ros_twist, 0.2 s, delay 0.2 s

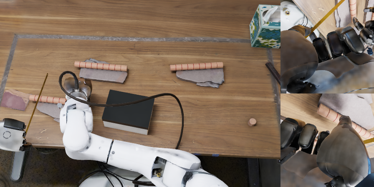R 486 215 64, 4 21 -98, -99 13 -1, 45, tips -24 -139 242, -22 -193 243, -3 -143 149, 20 -139 146, 38 -145 136. L 298 342 89, 19 -3 -98, 11 -99 5, 0, tips -15 155 233, -17 162 232, -4 148 149, 15 150 144, 34 154 132. Camera -6 -53 1114, 44 2 -90, 5 -100 0

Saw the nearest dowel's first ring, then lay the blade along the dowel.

right_twist: {linear: {x: 0.002, y: 0.002, z: -0.021}, angular: {x: 0.01, y: -0.02, z: 0.00}}
right_gripper: {position: 0.048}
right_thumb: {thumb_x: 0.000, thumb_y: 0.000, thumb_z: 0.000}
right_index: {index_x: 0.000, index_y: 0.000, index_z: 0.000}
right_middle: {middle_x: 0.000, middle_y: 0.000, middle_z: 0.000}
right_ring: {ring_x: 0.000, ring_y: 0.000, ring_z: 0.000}
right_little: {little_x: 0.000, little_y: 0.000, little_z: 0.000}
left_twist: {linear: {x: -0.003, y: 0.003, z: -0.024}, angular: {x: 0.00, y: 0.00, z: 0.00}}
left_gripper: {position: 0.000}
left_thumb: {thumb_x: 0.000, thumb_y: 0.000, thumb_z: 0.000}
left_index: {index_x: 0.000, index_y: 0.000, index_z: 0.000}
left_middle: {middle_x: 0.000, middle_y: 0.000, middle_z: 0.000}
left_ring: {ring_x: 0.000, ring_y: 0.000, ring_z: 0.000}
left_little: {little_x: 0.000, little_y: 0.000, little_z: 0.000}
